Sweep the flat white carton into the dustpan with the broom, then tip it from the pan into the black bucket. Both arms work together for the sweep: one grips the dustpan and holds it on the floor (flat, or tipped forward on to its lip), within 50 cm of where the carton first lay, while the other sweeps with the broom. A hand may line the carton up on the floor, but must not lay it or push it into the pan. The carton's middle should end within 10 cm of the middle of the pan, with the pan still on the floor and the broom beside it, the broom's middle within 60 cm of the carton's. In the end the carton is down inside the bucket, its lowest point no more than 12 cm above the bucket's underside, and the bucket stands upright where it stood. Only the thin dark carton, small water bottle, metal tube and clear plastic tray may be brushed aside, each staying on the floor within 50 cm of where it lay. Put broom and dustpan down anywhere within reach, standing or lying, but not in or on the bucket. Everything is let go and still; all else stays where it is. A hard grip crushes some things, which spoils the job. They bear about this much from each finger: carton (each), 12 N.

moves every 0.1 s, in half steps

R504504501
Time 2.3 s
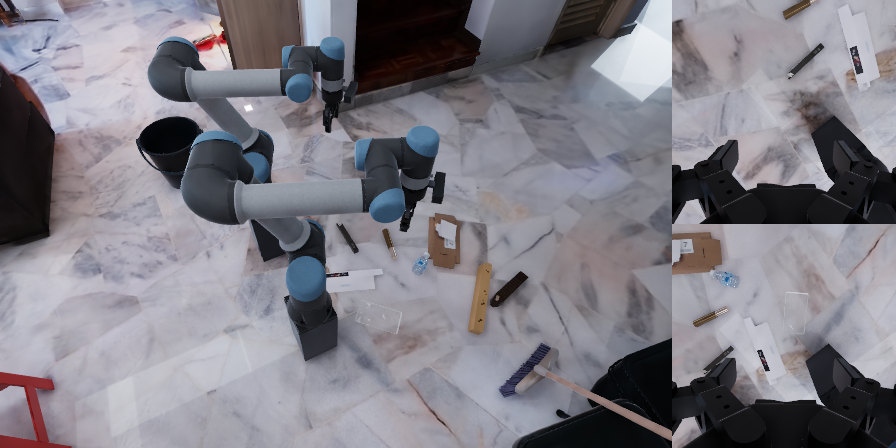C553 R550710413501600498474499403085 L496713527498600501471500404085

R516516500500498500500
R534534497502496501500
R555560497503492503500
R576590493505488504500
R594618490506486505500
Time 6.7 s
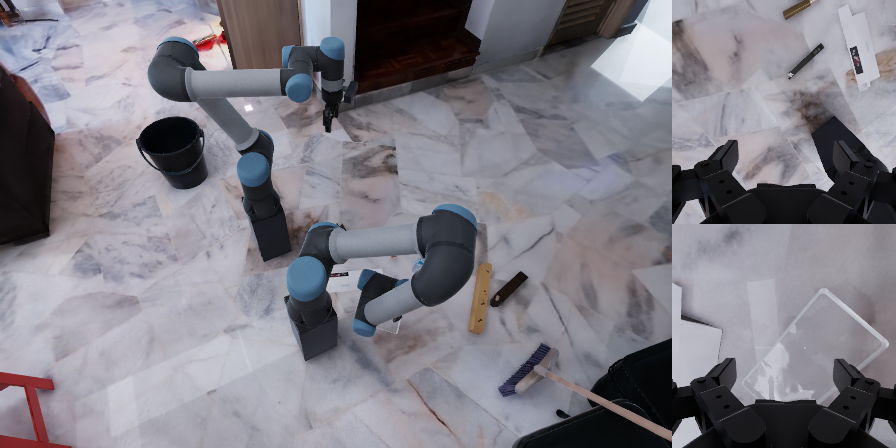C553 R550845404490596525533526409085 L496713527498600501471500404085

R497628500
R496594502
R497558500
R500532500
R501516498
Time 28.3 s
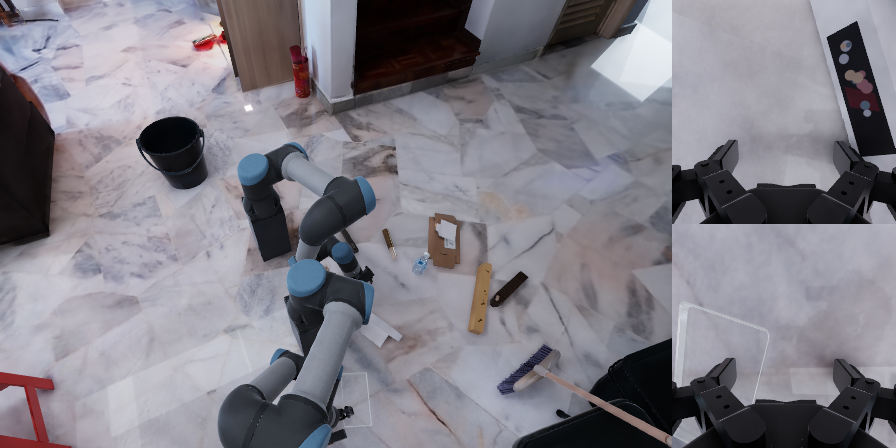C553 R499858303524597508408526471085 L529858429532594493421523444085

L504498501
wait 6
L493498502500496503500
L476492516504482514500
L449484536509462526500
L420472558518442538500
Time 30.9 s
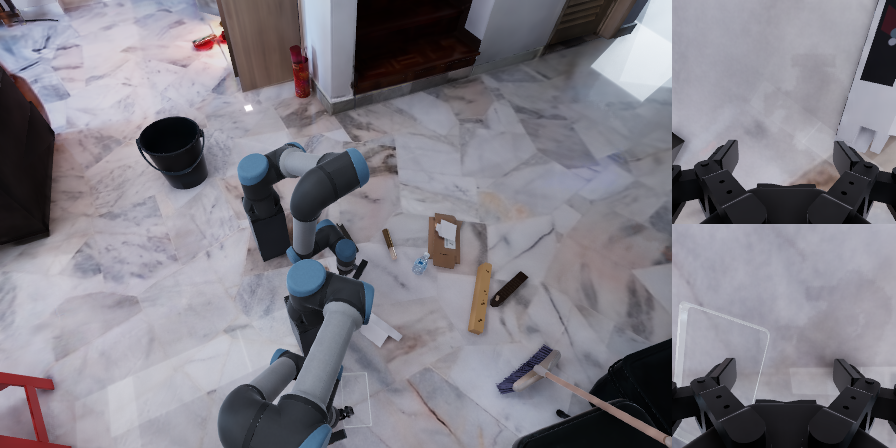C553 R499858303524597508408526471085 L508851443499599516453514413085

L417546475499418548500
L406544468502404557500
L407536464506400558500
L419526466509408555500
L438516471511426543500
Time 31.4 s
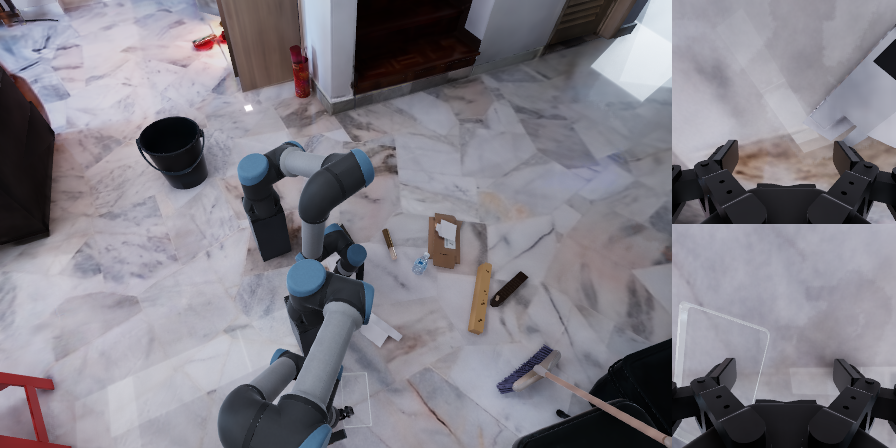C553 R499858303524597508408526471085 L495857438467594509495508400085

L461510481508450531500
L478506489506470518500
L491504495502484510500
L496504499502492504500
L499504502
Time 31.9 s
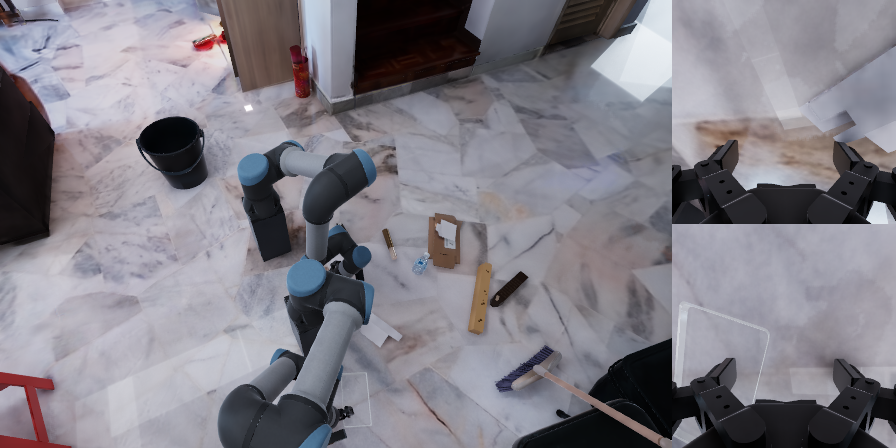C553 R499858303524597508408526471085 L491857436456590505510511401085

L500506503
L502506501
L502504501
hold
hold
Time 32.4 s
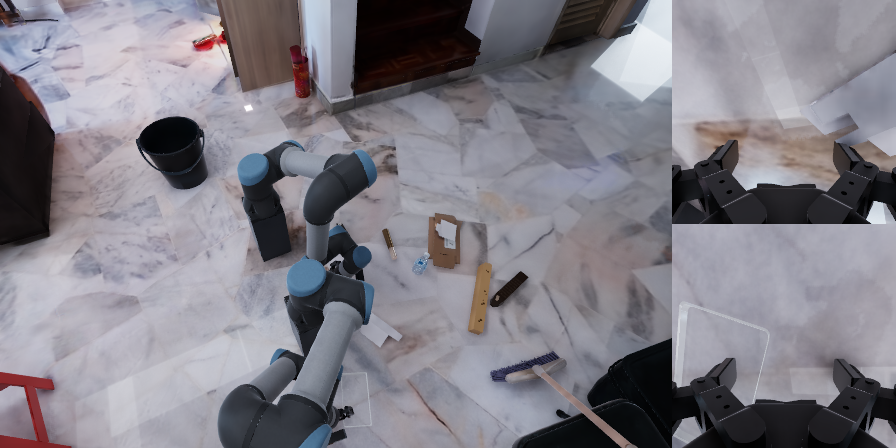C553 R499858303524597508408526471085 L491858436456590505511511401085

hold
hold
hold
hold
hold
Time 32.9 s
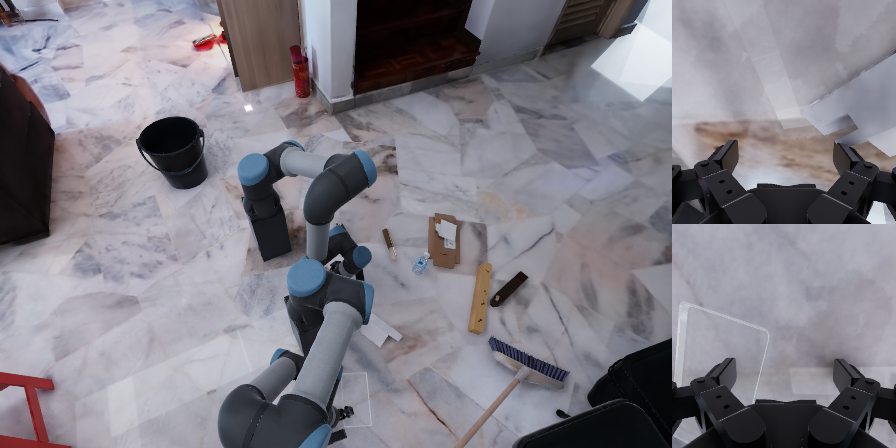C553 R499858303524597508408526471085 L491858436456590505511511401085

hold
hold
hold
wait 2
L519502487500496500500
L567508457501484496500
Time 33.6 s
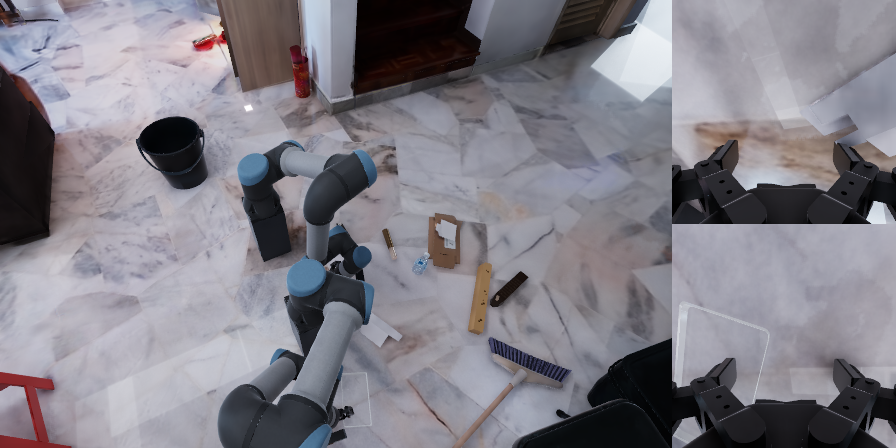C553 R499858303524597508408526471085 L492858436456590505511511401085

L631510422502468491500
L690506396503452487500
L718500390504446485500
L697494409505450488500
L644494438504464493500
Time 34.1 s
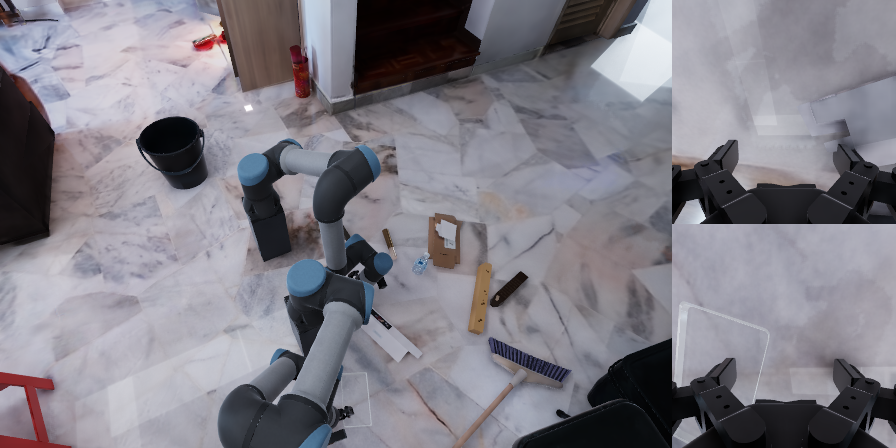C553 R499858303524597508408526471085 L517858422461592497533511406085

L589496465503476497500
L547500485501488498500
L522502495500494500500
L508504499
L504504501
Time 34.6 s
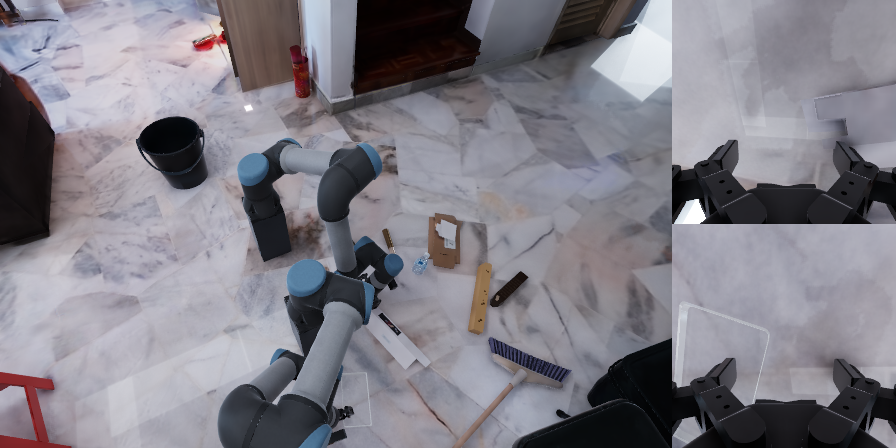C553 R499858303524597508408526471085 L525858418463593495539511409085

L500504503
L500504503
hold
hold
hold
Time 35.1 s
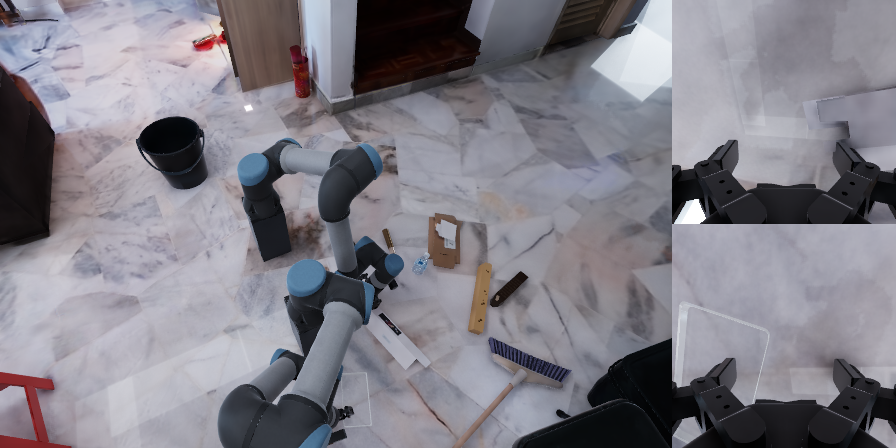C553 R499858303524597508408526471085 L526858419463593495540511409085

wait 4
L512500489
L550506466
L598510433
L645510405
L675504391
L677496392
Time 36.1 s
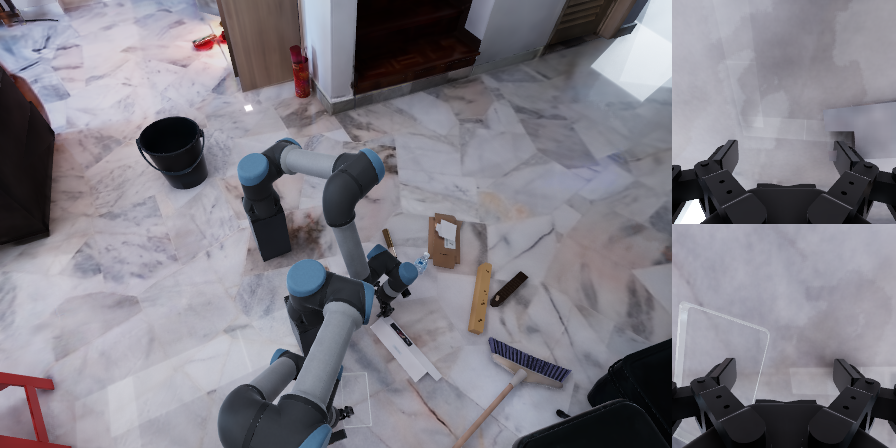C553 R499858303524597508408526471085 L541859409463593495540511409085

L647490415
L603490443
L562492466
L533496483
L516498493
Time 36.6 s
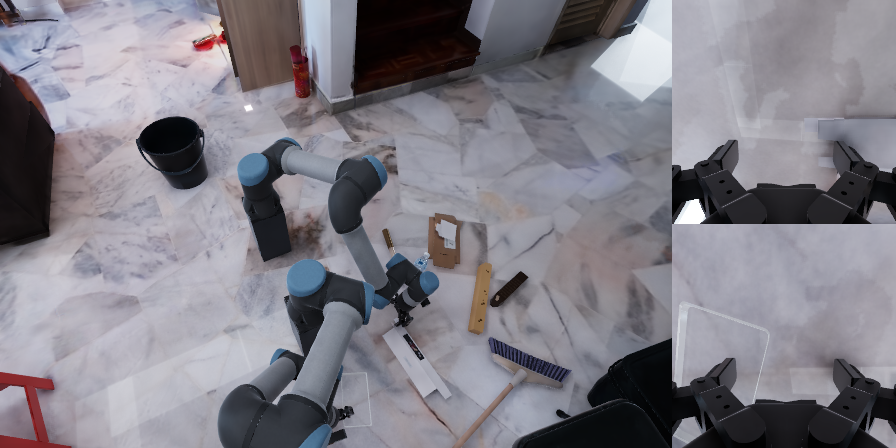C553 R499858303524597508408526471085 L555858400463593495540511409085

L508500496
hold
hold
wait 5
L500496503
L510490503494504498500
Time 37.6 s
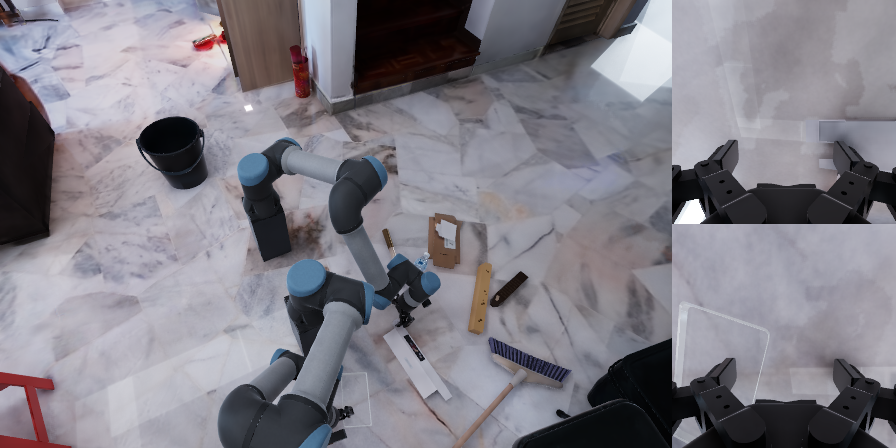C553 R499858303524597508408526471085 L556859400463593495540511409085

L526478506485508493500
L545462512476514488500
L565442516464520480500
L583424523457526474500
L598406533449532465500
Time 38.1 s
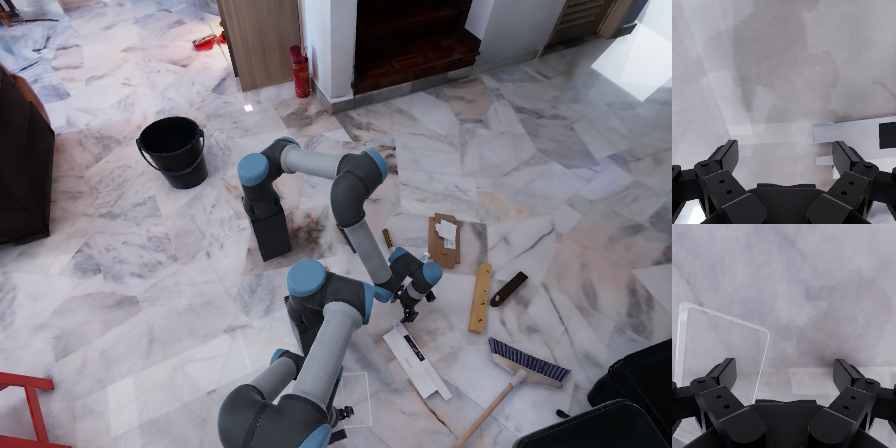C553 R499858303524597508408526471085 L563854402468594485532496406085

L612388544442538457500
L620370556440542447500
L625352569439548439500
L626336583440550429500
L625322597443554421500
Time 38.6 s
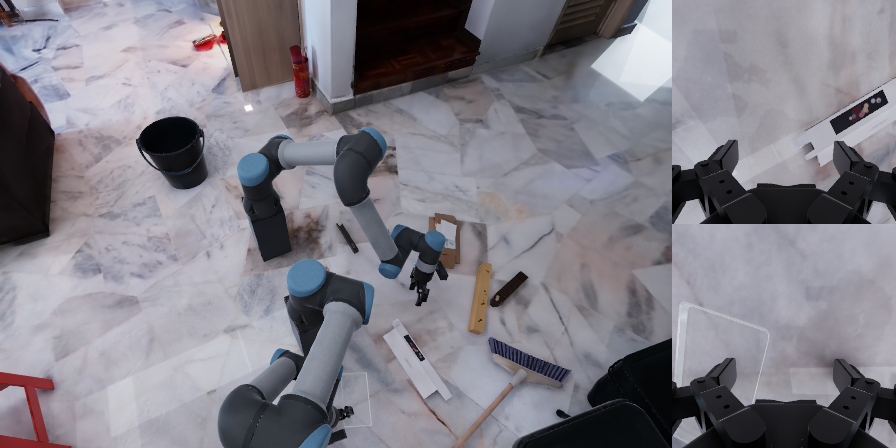C553 R499858303524597508408526471085 L580835411487591461505462408085

L617312609448554412500
L607304621456554406500
L595300629463554401500
L581298636471552397500
L566300636477548397500
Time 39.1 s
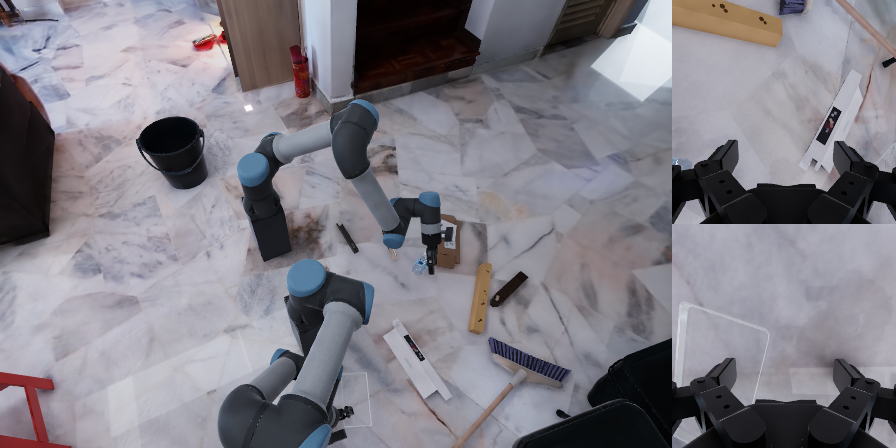C553 R499858303524597508408526471085 L596808429515579441459451423085

L550306636484544398500
L537316630491540401500
L523330621496534408500
L512348610501528418500
L505370596502524429500
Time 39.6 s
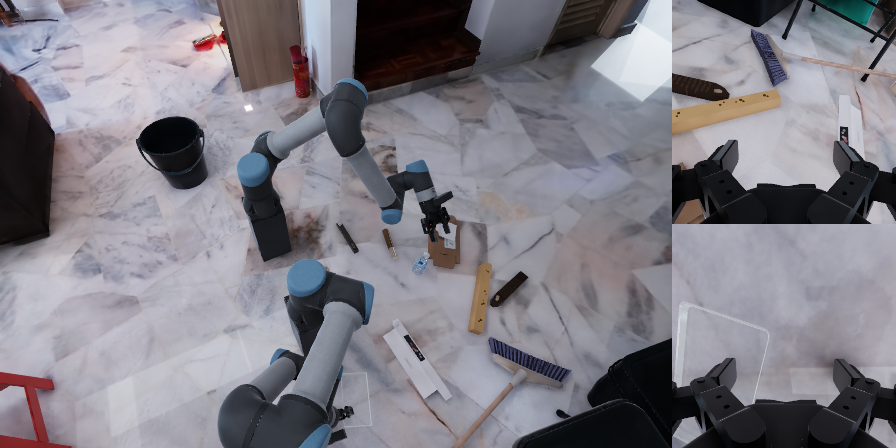C553 R499858303524597508408526471085 L602782448537563432426476437085

L501394577504518443500
L498420556504514459500
L499446536502508473500
L499466520501504483500
L499478510501502490500
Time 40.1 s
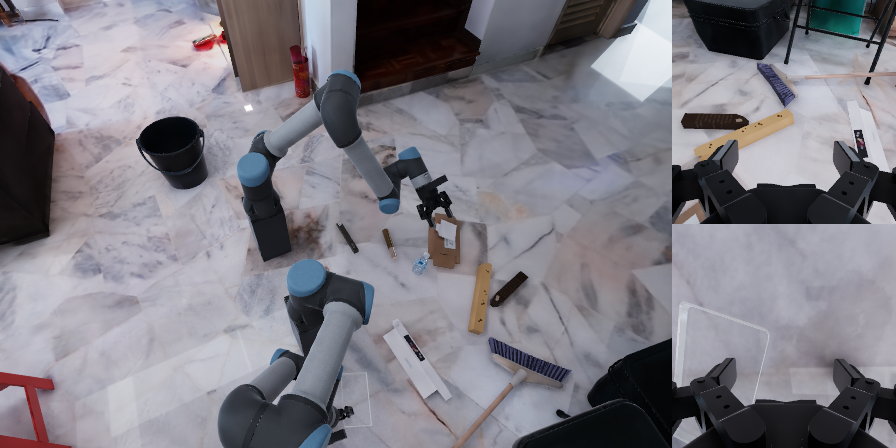C553 R499858303524597508408526471085 L601772456545556430419493442085

L502486504
L502488501
L500490500
L500490500
L500492500
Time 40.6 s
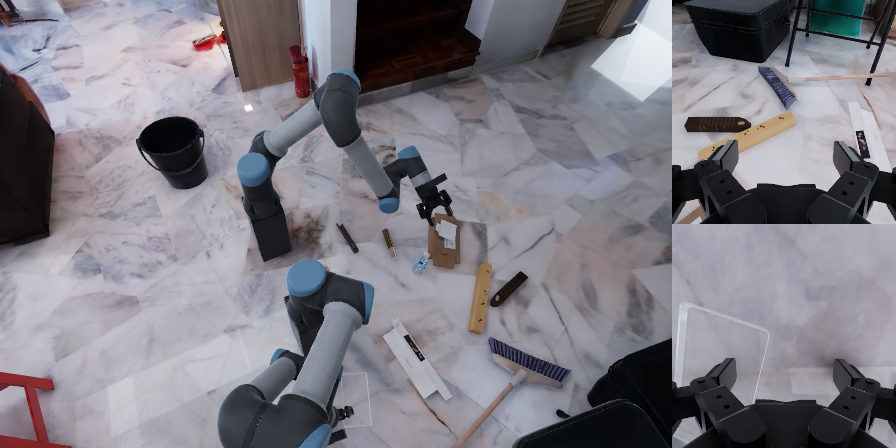C553 R499858303525597508408526471085 L601771456546555430418495442085

L500496500
hold
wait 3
R506494500
R521474502502504501500
R546446505506510502500
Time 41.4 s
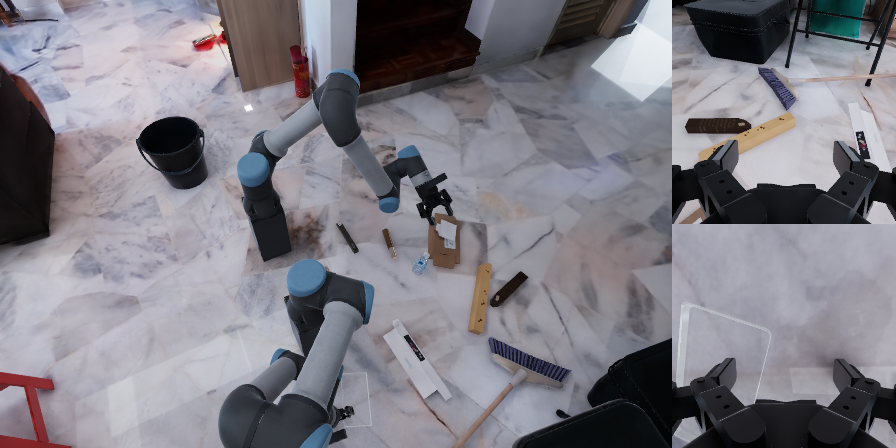C553 R500858304524597508408526472085 L601770456546555430418495442085

R572414514509516505500
R597388524510520506500
R614370541511524509500
R621364558512526510500
R617368569509524511500
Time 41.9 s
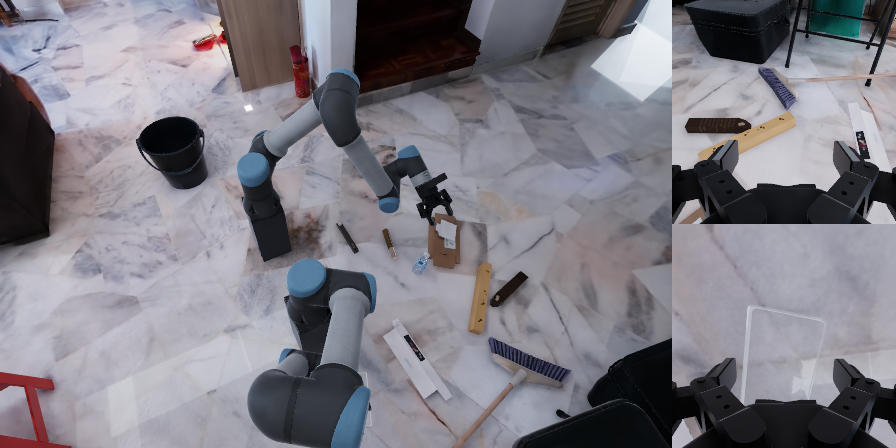C553 R514842308522597511404524483085 L601770456546555430418495442085

R601384572509522511500
R578412563506518508500
R551442545503512505500
R529466527503506503500
R514482514
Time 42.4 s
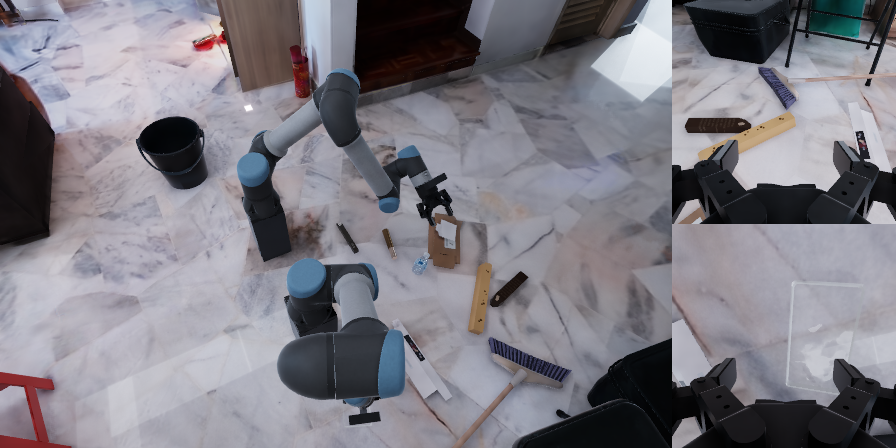C553 R525830316519597512402521492085 L601771456546555430418495442085

R508490506
R503494503
R502496501
hold
R501498498
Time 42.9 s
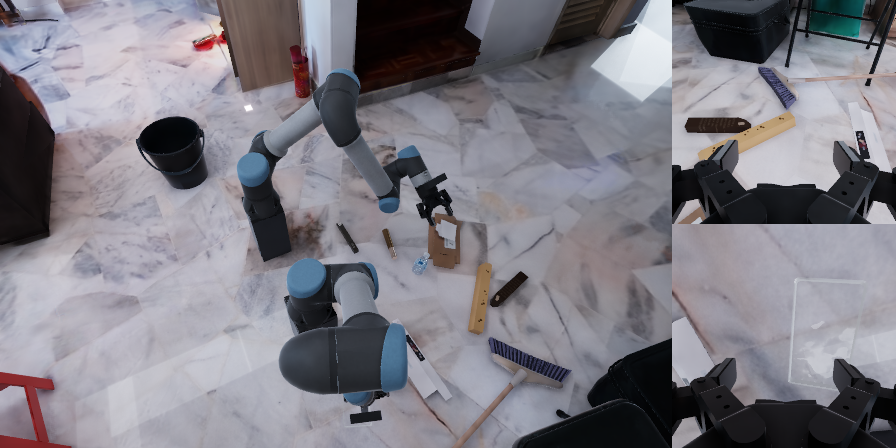C553 R525829316519597513402520492085 L601771456546555430418495442085

R506502492499504502500
R513508485500508503500
R525514474500512503500
R535520464500518506500
R549524455502522507500
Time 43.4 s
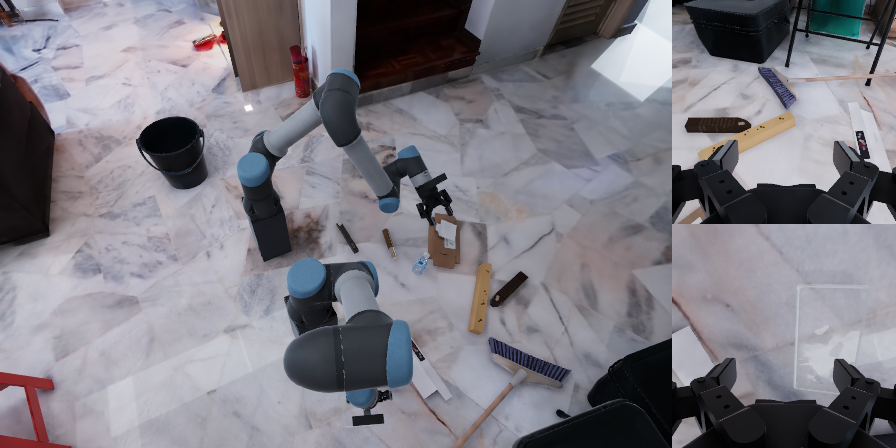C553 R528830314519598512402519497085 L601771456546555430418495442085

R562528448502526507500
R576530441504532508500
R592532437504536508500
R609530435502538510500
R626528434502542510500
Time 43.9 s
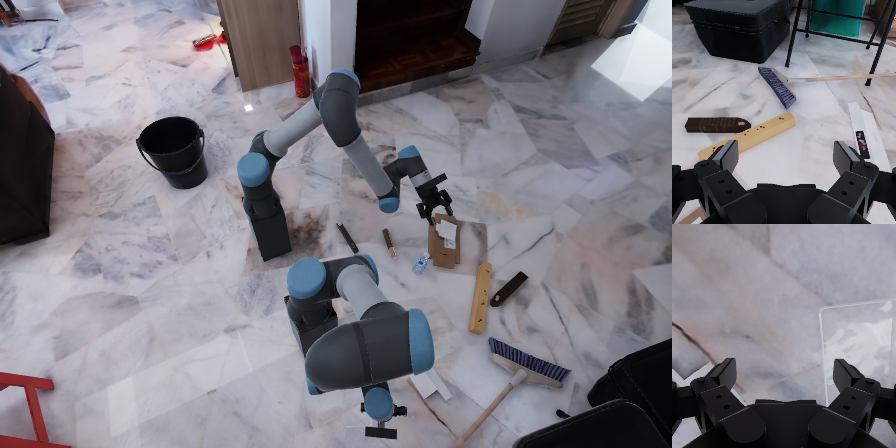C553 R540833305517598510402515513085 L601771456546555430418495442085

R644526438501544508500
R660522444502546507500
R673518452502548507500
R686512463500548506500
R697506474502550504500
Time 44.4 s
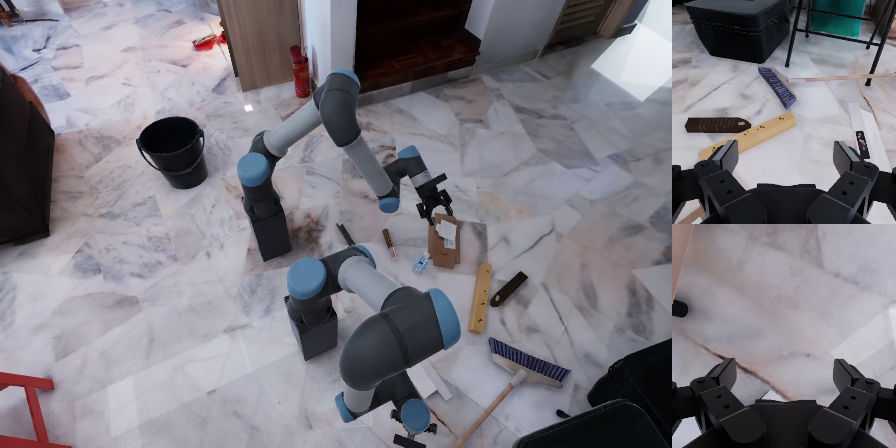C553 R564836296515599507408512536085 L601771456546555430418495442085

R705500487502550504500
R709494500502550501500
R708488513502548501500
R705484526503546500500
R699482540503544500500
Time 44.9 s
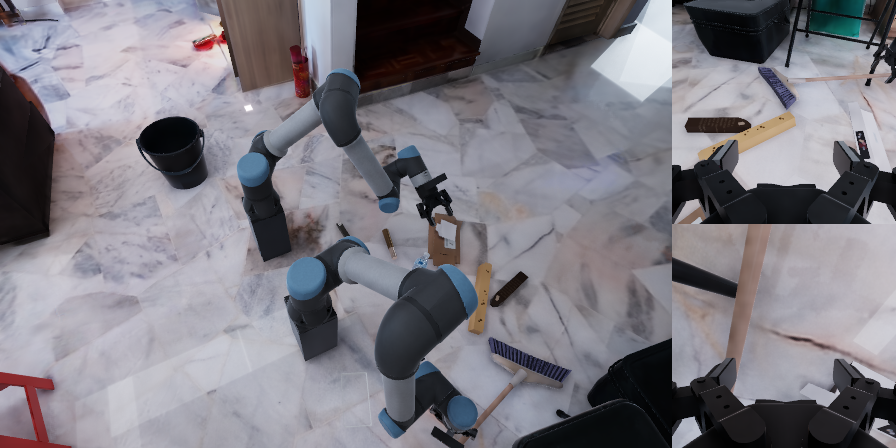C553 R595834296516599504420511559085 L601771456546555430418495442085

R689480549503542500500
R675478556503538500500
R658478557503534497500
R640480557503530497500
R617484554503526497500
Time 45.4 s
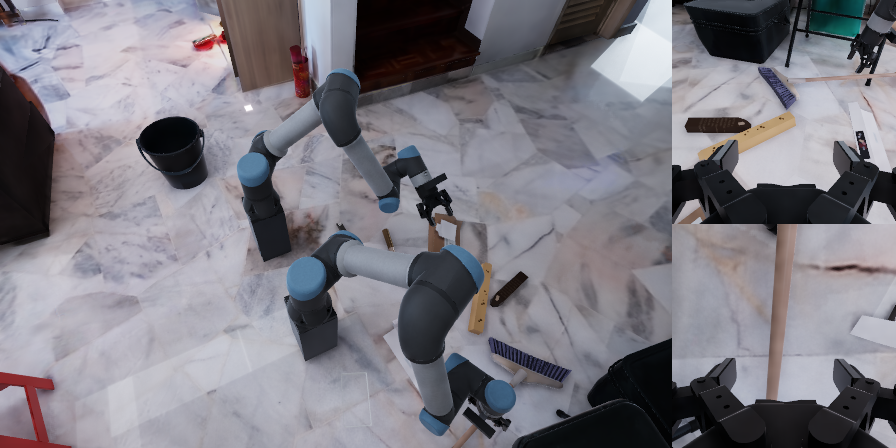C553 R621829304517598502433511573085 L601771456546555430418495442085

R593488544501520498500
R565494534503516500500
R540500521502510501500
R522504511
R509508505
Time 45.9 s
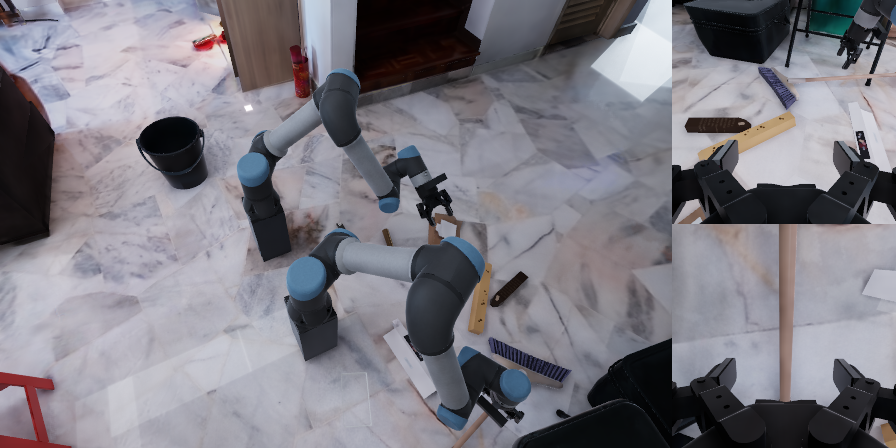C553 R631827309518598501439510578085 L601771456546555430418495442085

R504508501
R500510500
R500510500
R498508499
R498506499
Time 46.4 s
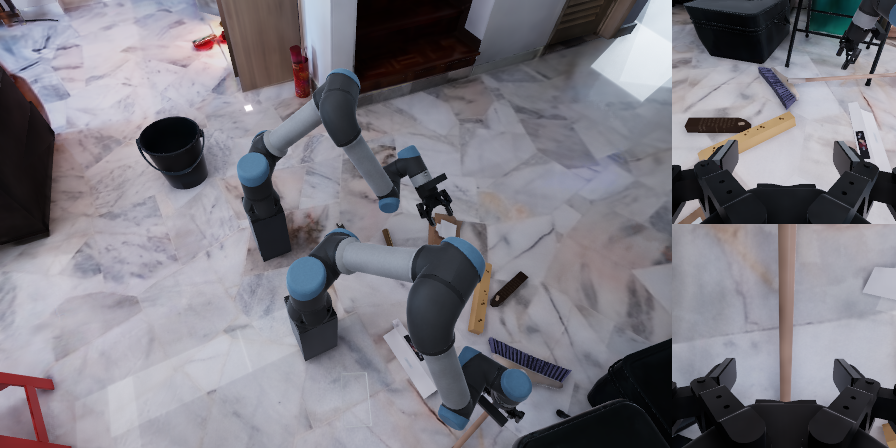C553 R631828309518598501439510579085 L601771456546555430418495442085

R498504499
hold
hold
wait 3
R507526498
R518588500
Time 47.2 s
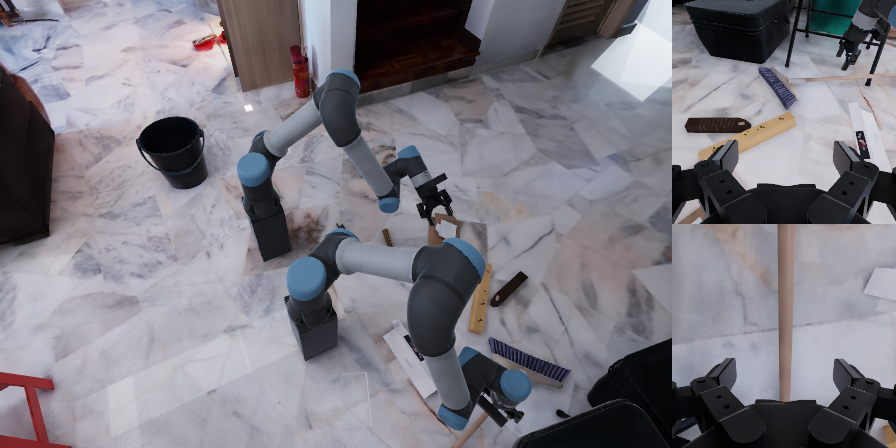C553 R631829309517598501439510578085 L601771456546555430418495442085

R526650503
R526666506
R519636508
R512592507
R506552508
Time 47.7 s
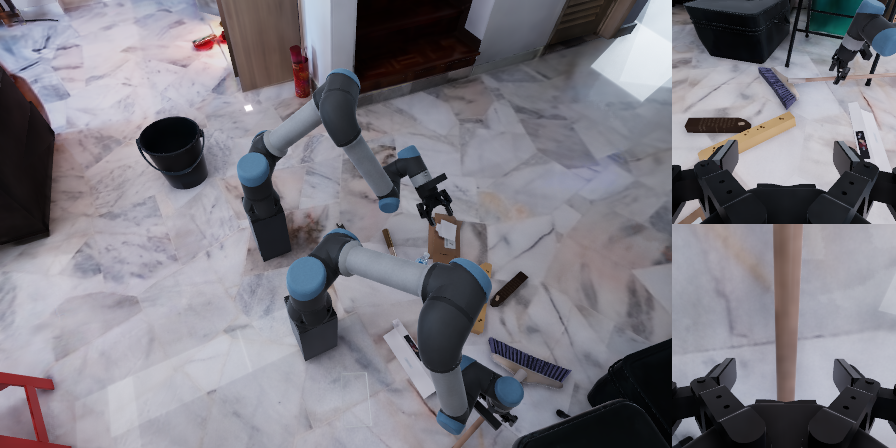C553 R634848309518598501439510579085 L601771456546555430418495442085

R503526505
R502512504
R500504503
hold
hold
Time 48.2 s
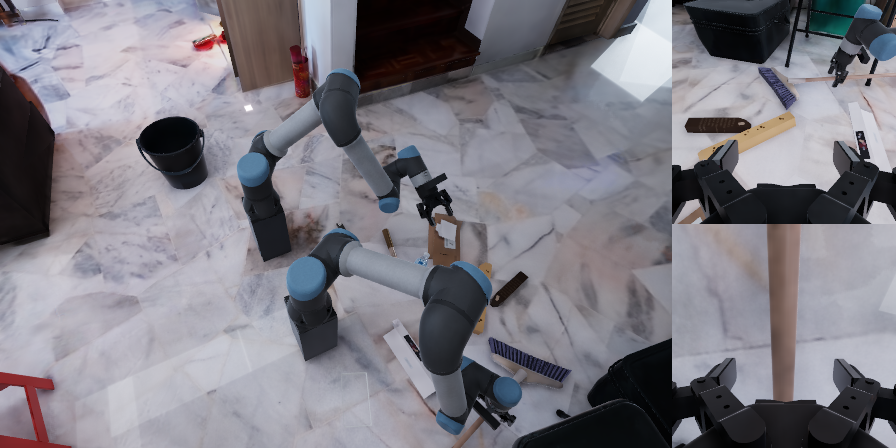C553 R634851310517598501439510579085 L601771456546555430418495442085

R500496500
R500496500
R500496500
R500496500
R500496500
R501496498
R501496498
hold
R501498498498500499460
R500498500498500499460
R500500500500500500460
hold
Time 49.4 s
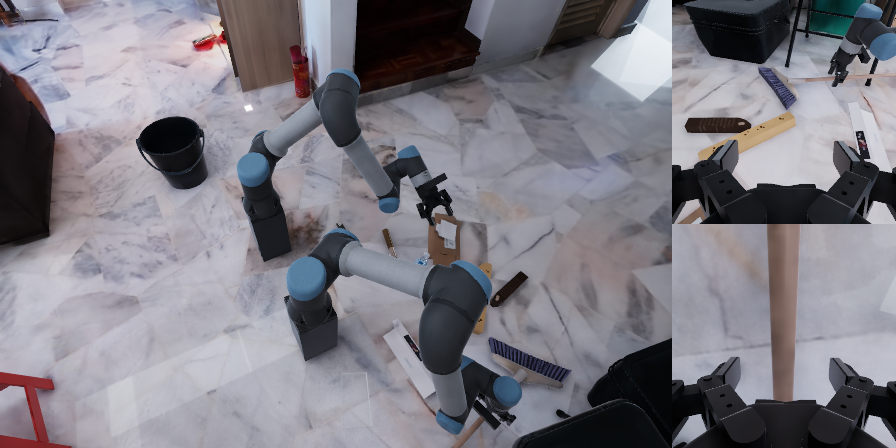C553 R634851310518598501439510579071 L601771456546555430418495442085

R500500500500500500460
R500500500500500500460
R501500498500500500460
R501500498500500500460
R501500498500500500460
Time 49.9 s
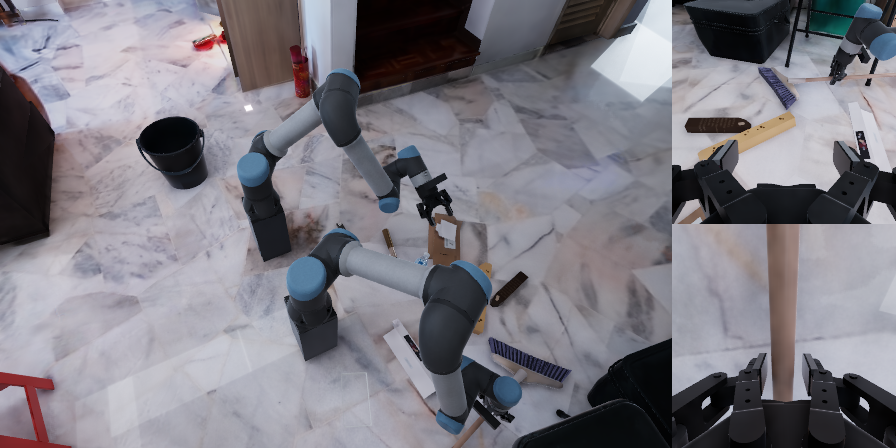C553 R634851310517598501439510579025 L601771456546555430418495442085

R500500500500500500468
R500500500500500500482
R500500500500500500482
R500500500500500500482
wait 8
R536484528
R612446594496498502490
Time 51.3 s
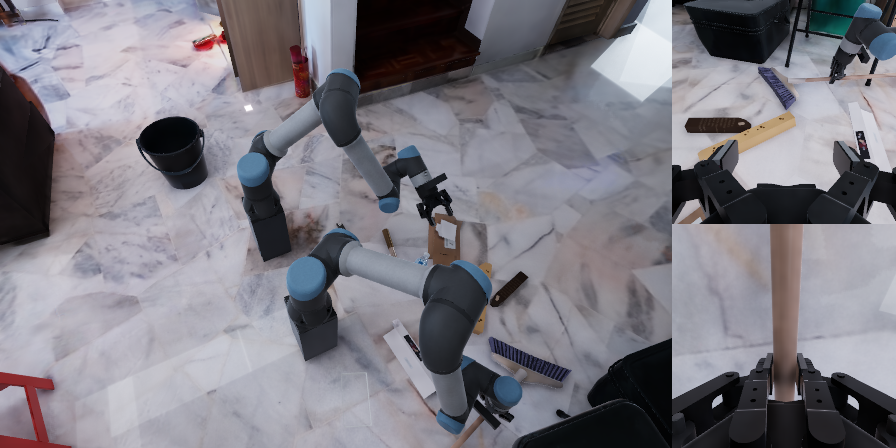C553 R636850311517598501439510579018 L601771456546555430418495442085

R682402669495498503490
R667408656495498503490
R658404664495498503490
R607430616
R566452577
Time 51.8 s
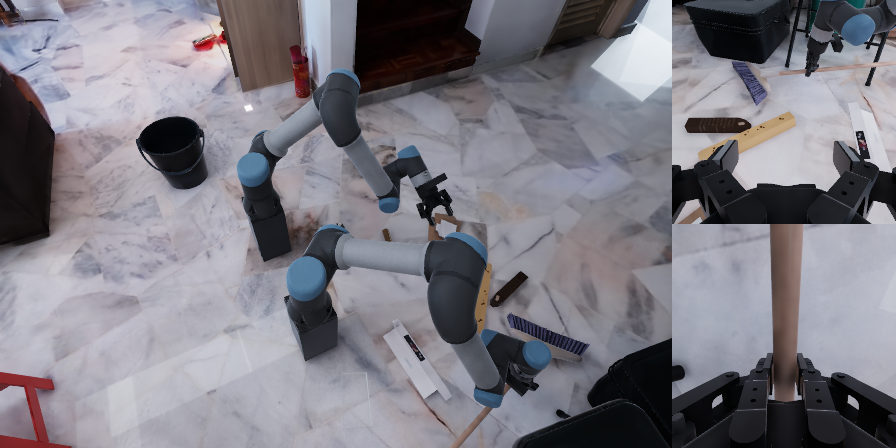C553 R658838332515599499438511578018 L601771456546555430418495442085

R538472542
R519484521
R511490509
R507494504
R504494501
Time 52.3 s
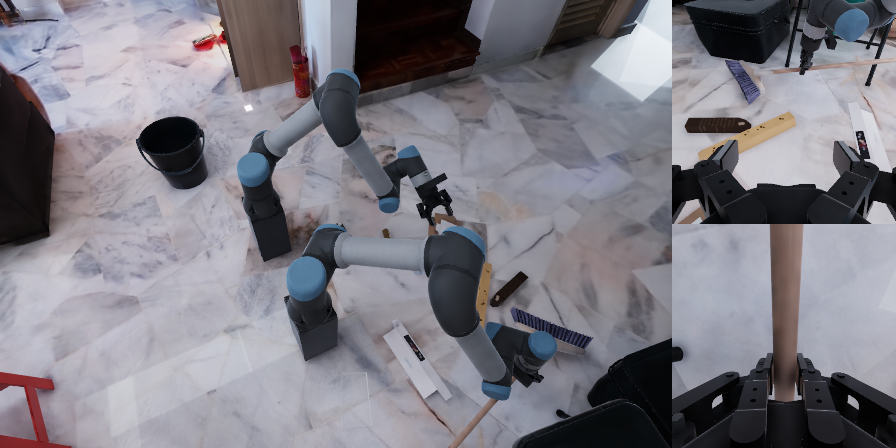C553 R661836336515599498438511577018 L601771456546555430418495442085

R503496500
hold
hold
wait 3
R504548511506510492490
R506632536520526483490
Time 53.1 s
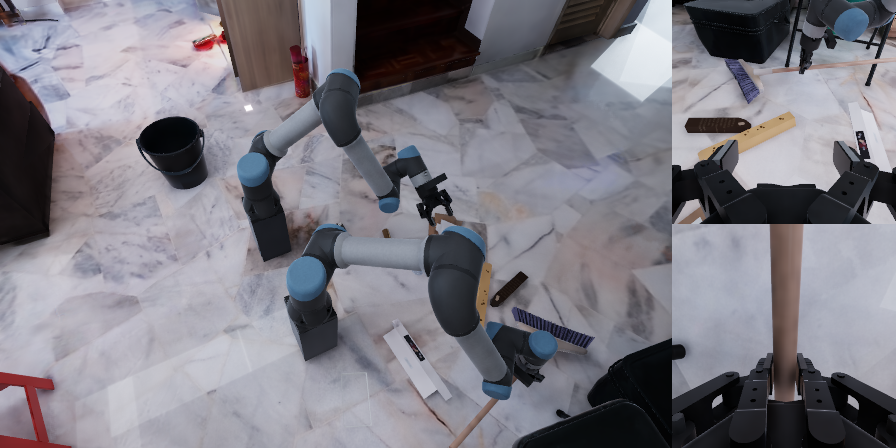C553 R662837337516599499439511578018 L601771456546555430418495442085

R503674552528534479490
R501658548525530482490
R496616536520522488490
R495572522512512495490
R493542512507506498490
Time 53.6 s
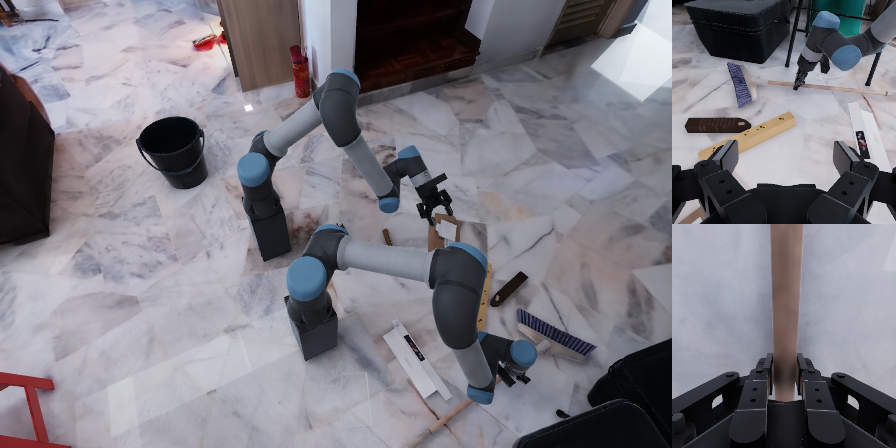C553 R663855342525597506450507586018 L601771456546555430418495442085

R495526506
R495518503
R496512502
R496508502
R496504499
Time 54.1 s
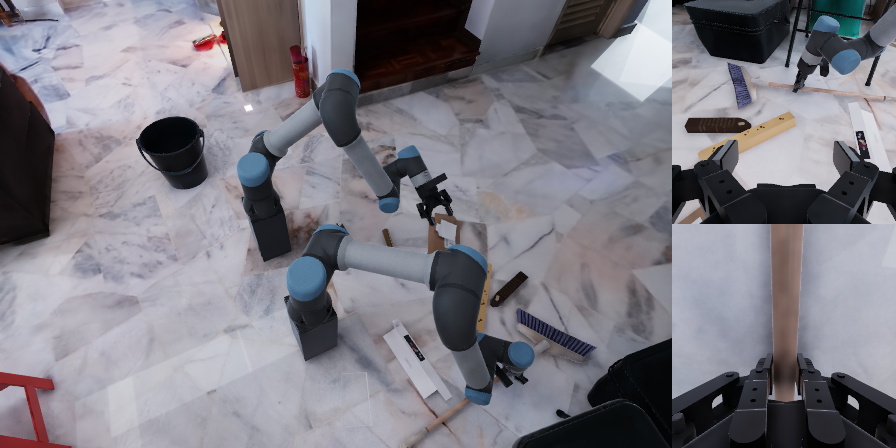C553 R662857343525596507451506587018 L601771456546555430418495442085

R497502500
hold
hold
hold
R497498500499500502540
R498498499500500500540
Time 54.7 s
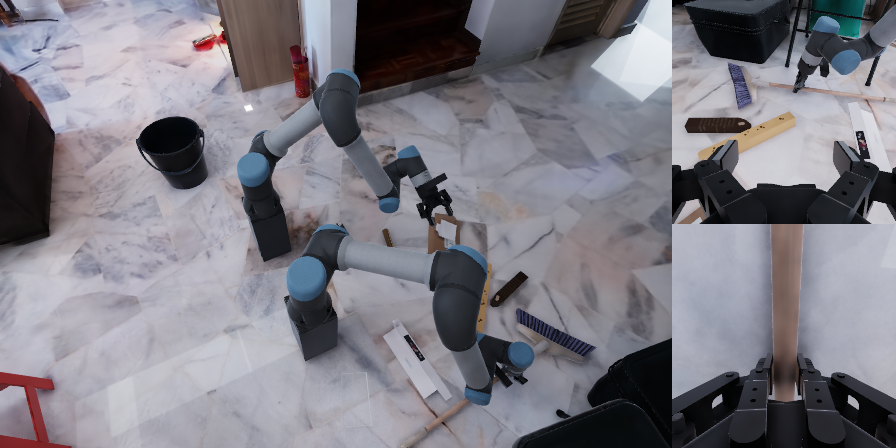C553 R662858343525597507451506587018 L601771456546555430418495442085

R500498500500500500540
R500498500500500500540
R502498501500500500540
R502496501500500500540
R503496500498500499536
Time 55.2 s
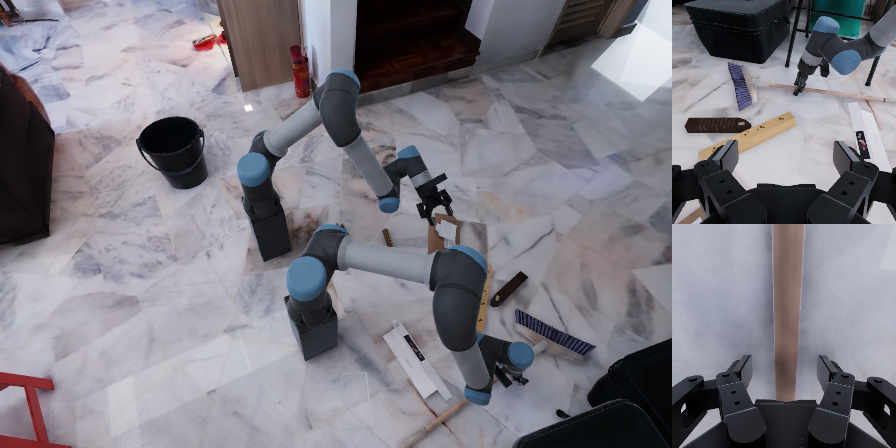C553 R662858343525597507451506587058 L601771456546555430418495442085

R503496500498500499527
R503496500498500499527
R503496500500500500519
R503496500500500500506
hold
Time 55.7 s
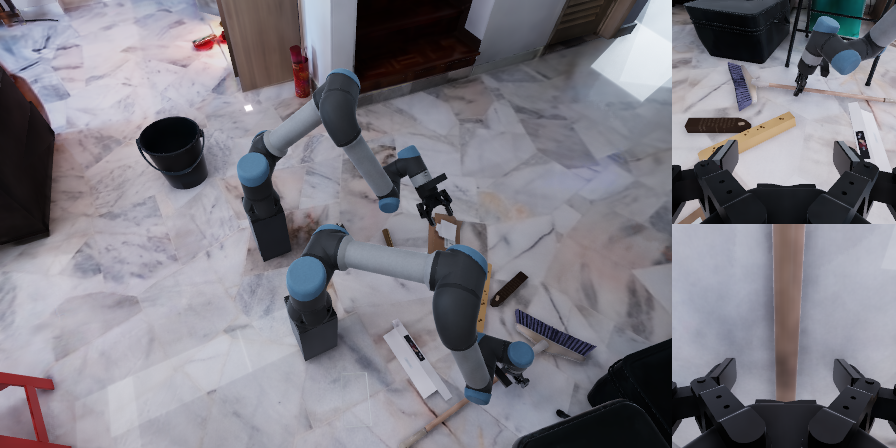C553 R662857343525597507451506587085 L601771456546555430418495442085

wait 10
R492492491496498502500
R473462461486492507500
R439418417473484517500
R394364371457474529500
R342312333446464543500
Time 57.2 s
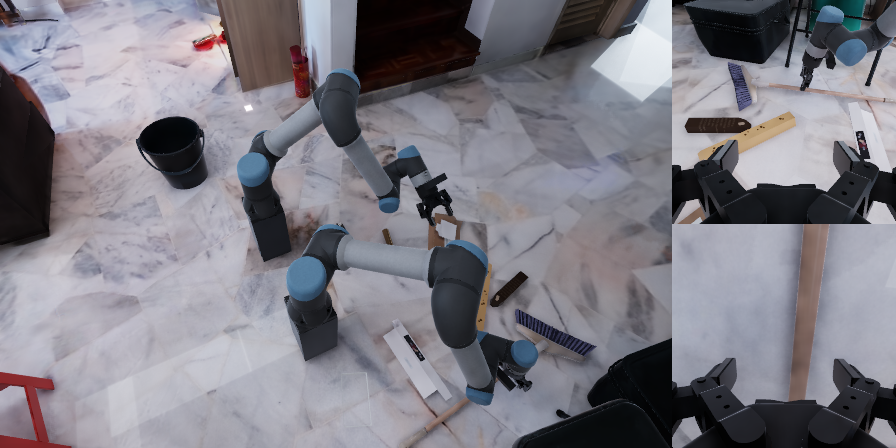C553 R656849335519598499445512583085 L601771456546555430418495442085

R360340362455468538500
R320308351450462550500
R360356393465472539500
R317324382460464550500
R356366413469472540500
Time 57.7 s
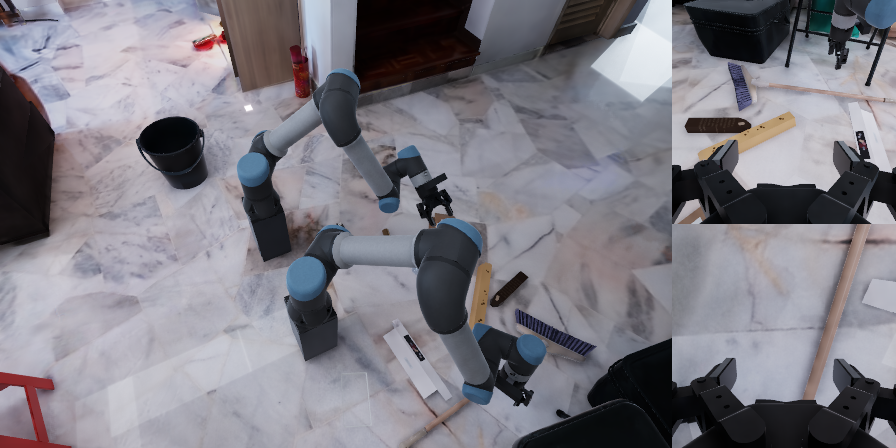C553 R633823314499597477429516568085 L601771456546555430418495442085

R314332404466466553500
R355370430474474541500
R319344426473470551500
R302332431474468556500
R336366446480474546500
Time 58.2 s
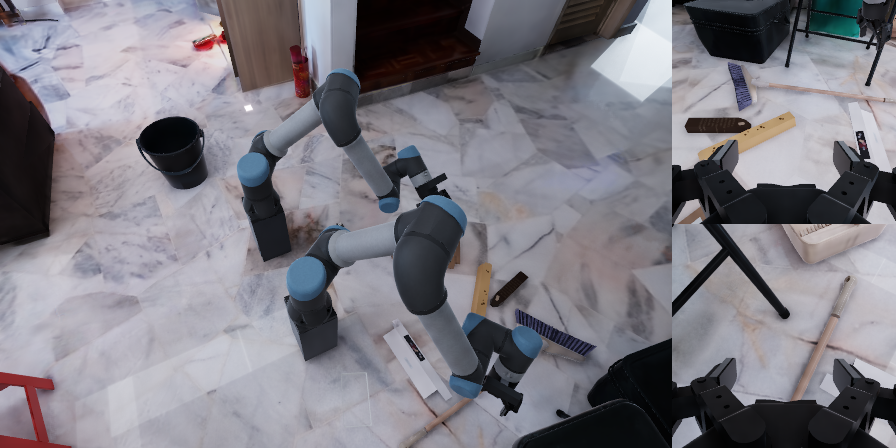C553 R609799302481590461416506554085 L601771456546555430418495442085

R343372454483476546500
R375402468488482537500
R410432479492488528500
R442458488496492517500
R467480493497496510500
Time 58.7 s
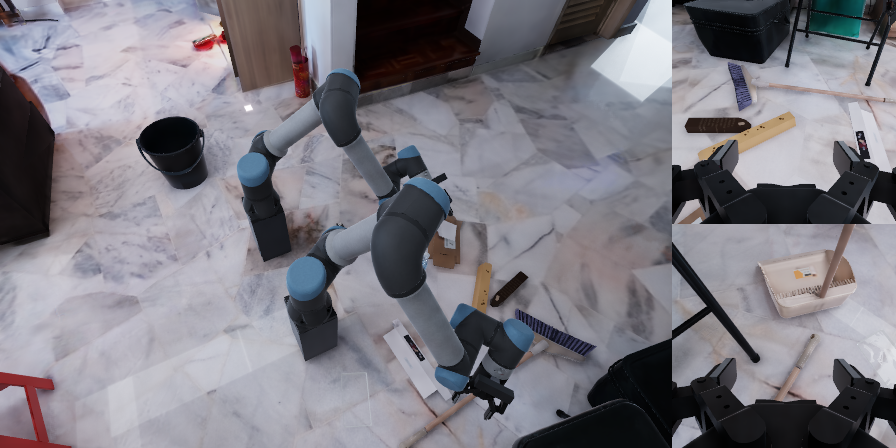C553 R592785298470583453411494546085 L601771456546555430418495442085

R480492496498498506500
R488498498
R491500498
R494500498
hold
